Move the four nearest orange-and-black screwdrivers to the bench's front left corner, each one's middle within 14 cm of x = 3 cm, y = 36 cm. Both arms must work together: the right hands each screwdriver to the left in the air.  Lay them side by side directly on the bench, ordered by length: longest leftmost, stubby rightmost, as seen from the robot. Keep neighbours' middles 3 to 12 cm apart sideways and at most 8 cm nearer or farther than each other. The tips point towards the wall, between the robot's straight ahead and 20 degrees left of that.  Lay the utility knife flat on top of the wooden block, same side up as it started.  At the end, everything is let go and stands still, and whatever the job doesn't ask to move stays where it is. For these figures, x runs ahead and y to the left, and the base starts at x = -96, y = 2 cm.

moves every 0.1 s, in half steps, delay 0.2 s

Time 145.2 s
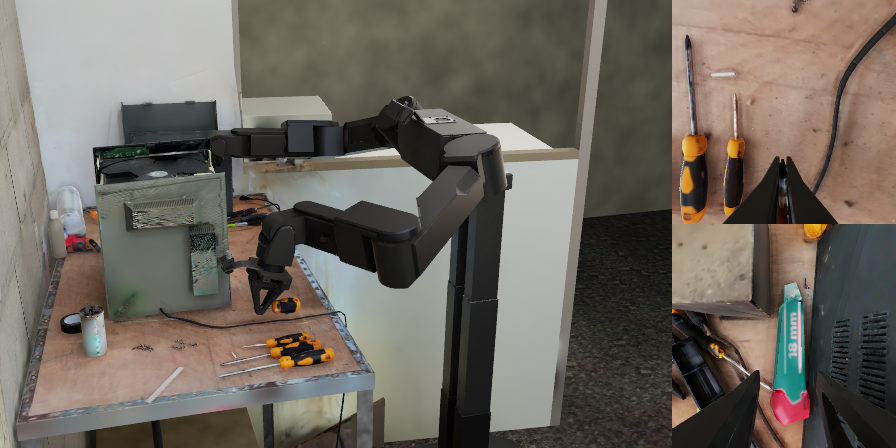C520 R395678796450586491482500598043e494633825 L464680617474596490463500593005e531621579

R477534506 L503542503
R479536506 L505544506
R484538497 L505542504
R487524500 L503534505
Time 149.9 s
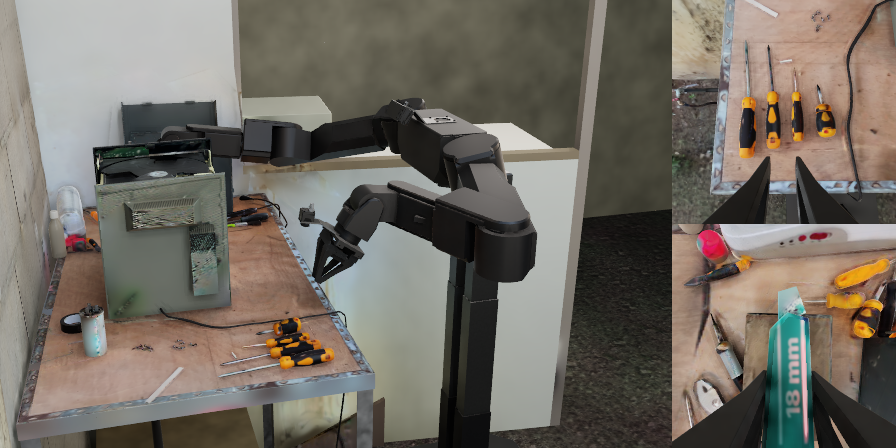C520 R369668772451587489478501598032e469630797 L493656606445582485474500597019e575613567

R499496498
hold
hold
hold
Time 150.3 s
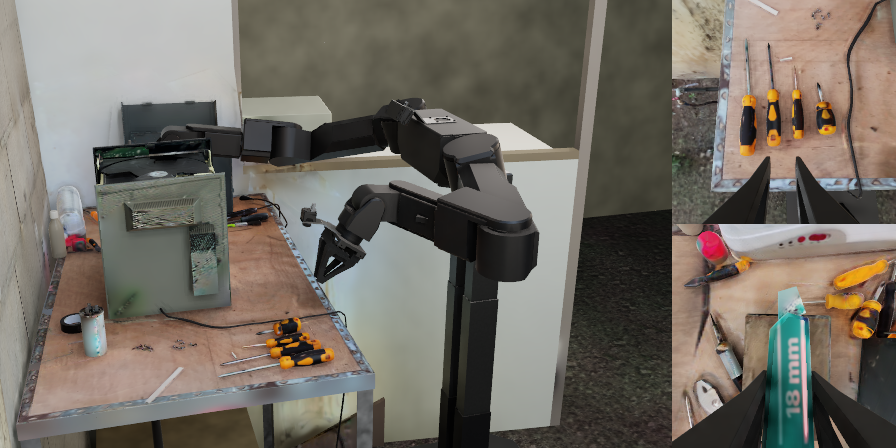C520 R369668772451587489478500598032e469630797 L494656606445582486475500597019e576612567

hold
R501512498
R501526498
R502534499
R506538502
R507538504
R507534506
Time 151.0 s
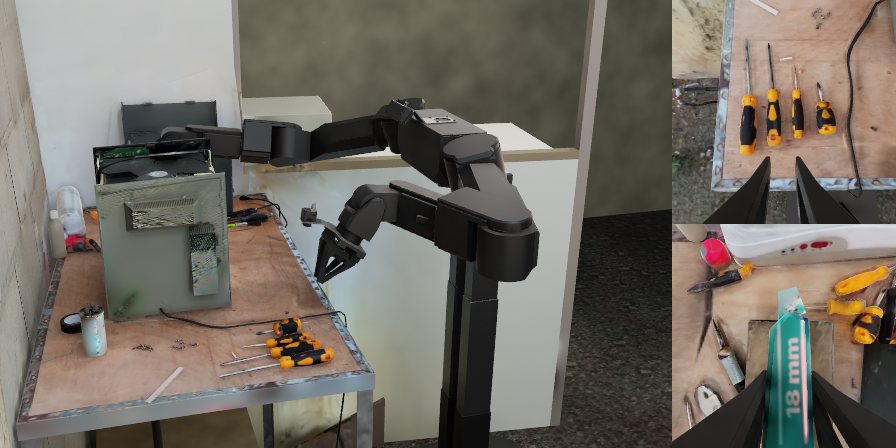C520 R368668771449585488478501598032e468630796 L494656606445582486475500597019e576612567

R505526504
R508524502
R506520502501500496521
R506520502501500496521
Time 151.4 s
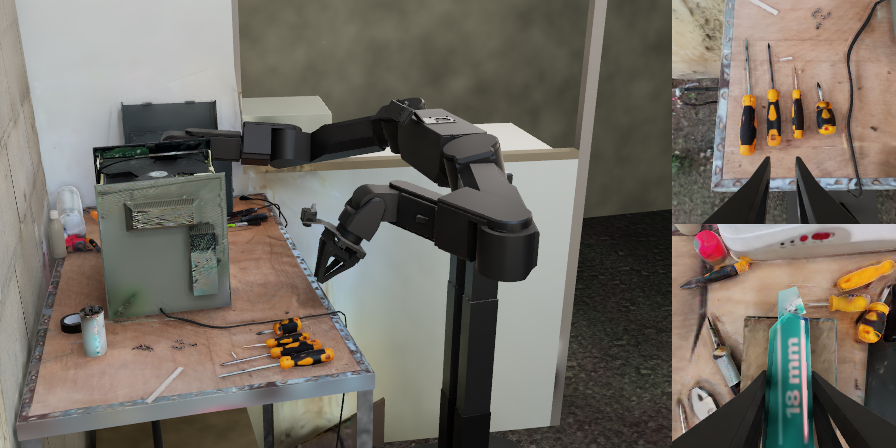C520 R368671772450586488478501598032e468631796 L494656606445582486475500597019e576612567

R506518502501500496519
R505516504
R505514504
R503512503
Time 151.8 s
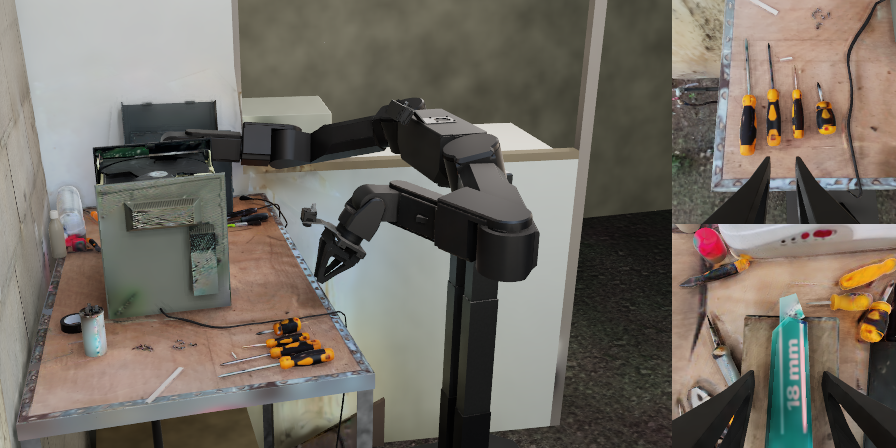C520 R368671772450586488478501598051e468631796 L494656606445582486475500597019e576612567

R502508501
R508492502
R514480502
R524456503
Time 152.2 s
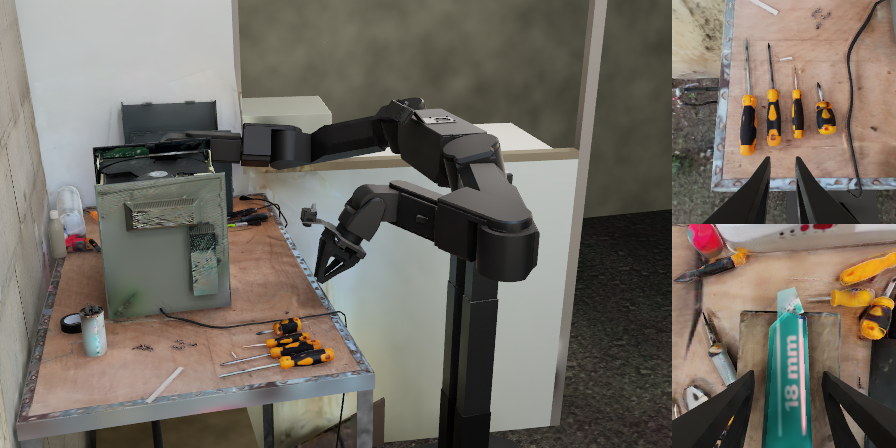C520 R369673772451587489478501598051e469631796 L494656606445582486475500597019e576612567

R531436514
R546436522498498506500
R557442519496498505500
R550456513498498506500
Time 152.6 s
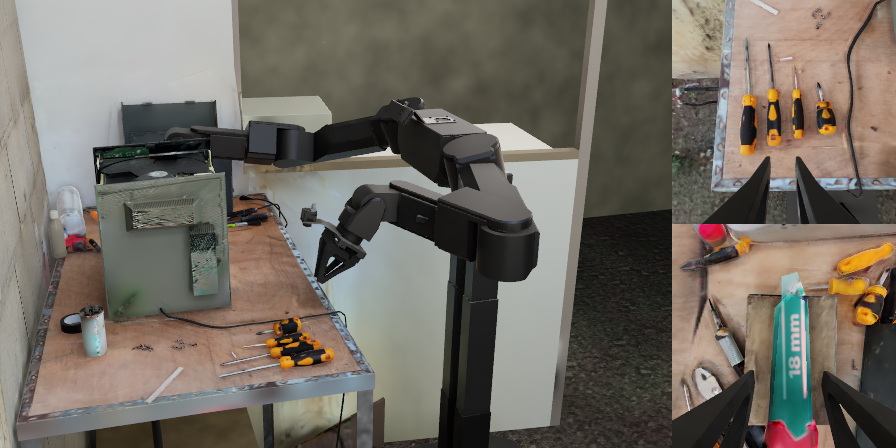C520 R374668773453588491478499598051e472632801 L495656606445582486474500597019e576612567

R546458507498496506500
R546460505497496503500
R543464511
R536468513
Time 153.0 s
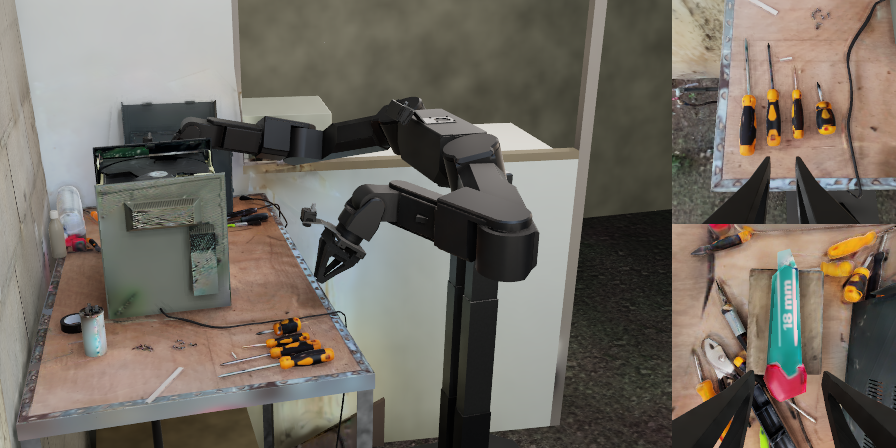C520 R384662776453588491478499598051e478632810 L494656606445582486475500597019e576612567

R529472507e524478532
R523476507e521474527
R519480512
R513470504
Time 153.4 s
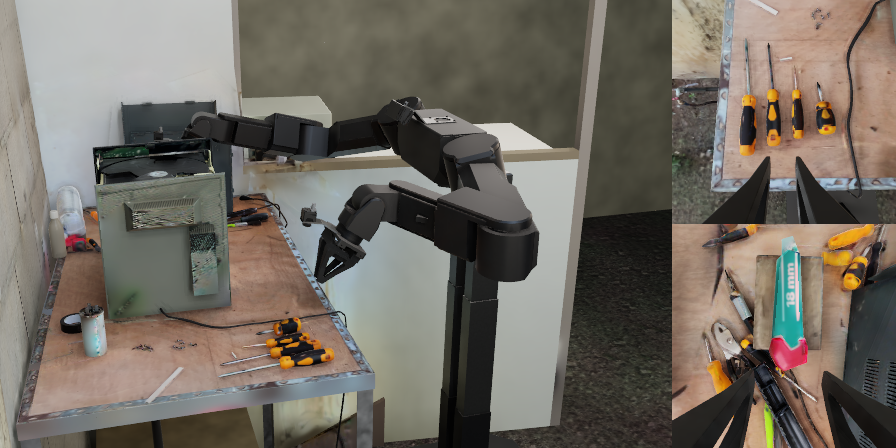C520 R390660777453588489478500598051e483631816 L494656606445582486475500597019e576612567

R514470502
R515472506
R516474509e517472522
R513478506e513470519
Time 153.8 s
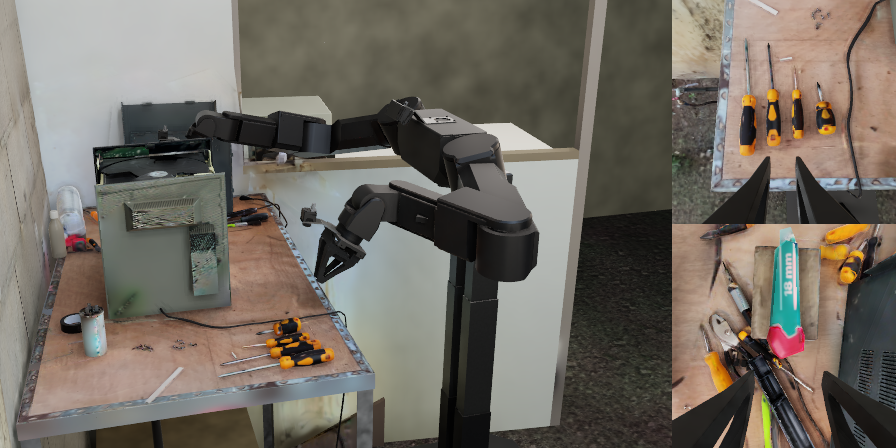C520 R393658778452587490478499597051e485629818 L494656606445582486475500597019e576612567

R507480511
R501480502
R502482501
R502482501
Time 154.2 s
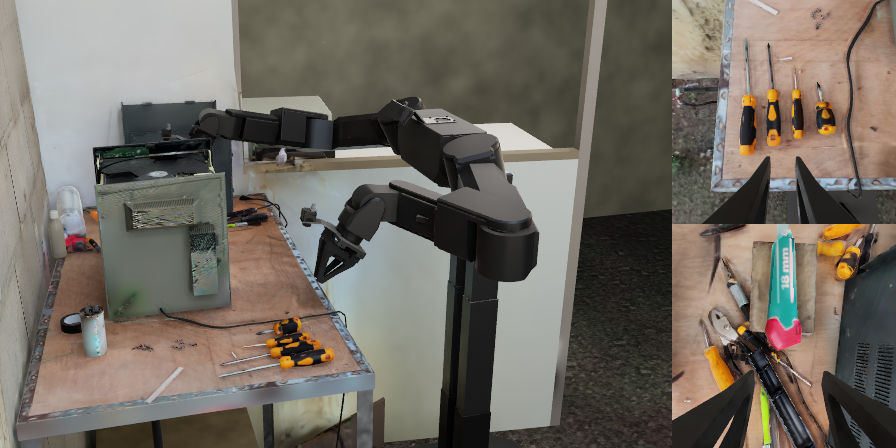C520 R395658779453588490478499598051e486626820 L494656606445582486475500597019e576612567

R502482501
R499486502
R499492502
R500496500
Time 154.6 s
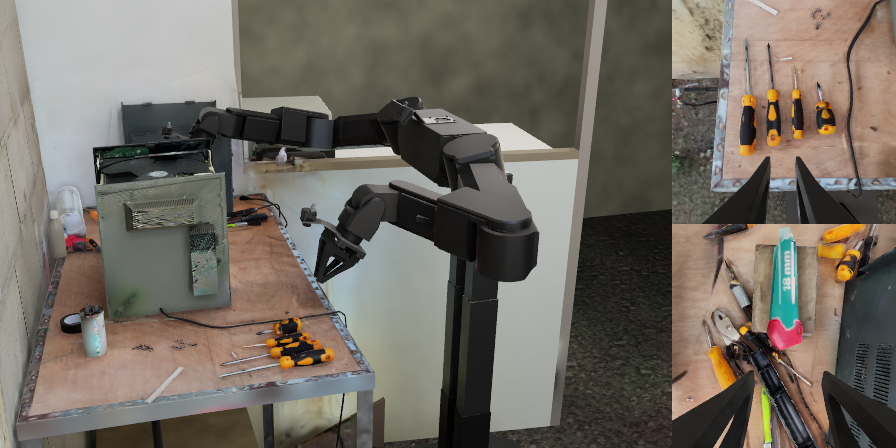C520 R395656779452587490477499597051e487626821 L494656606445582486475500597019e576612567

hold
hold
hold
hold
